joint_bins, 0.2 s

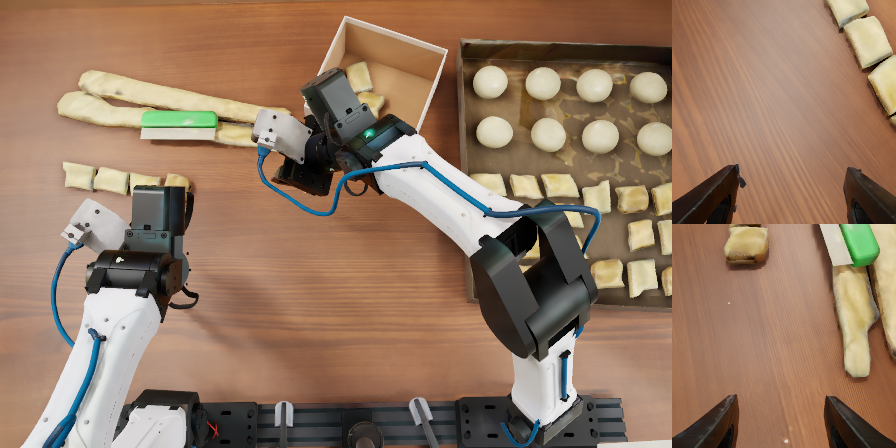R joints 36 118 88 -26 -25 -34, 380 106 115, 16 64 -75, 97 -24 1, 44. L joints -4 67 40 -42 -35 -55, 243 329 126, 32 55 -77, 85 -53 -2, 52. Camera 38 27 919, 29 0 -96, -2 -100 -1

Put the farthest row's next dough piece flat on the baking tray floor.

138 141 139 136 134 140 167 128 128 128 128 128 128 142
